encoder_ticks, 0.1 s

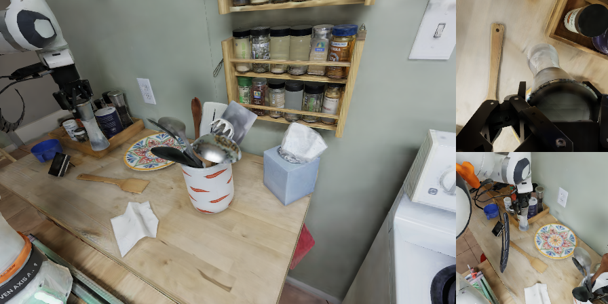R joints 15 -4 19 -129 2 124 101, 418 289 218, -3 -1 -100, 93 37 -3, 65. Camera 36 -538 530, 68 43 -59, 47 -88 -9
2223,1998,2263,586,2066,3457,3193,65

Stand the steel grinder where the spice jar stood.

2220,2043,2261,545,2042,3555,3202,25
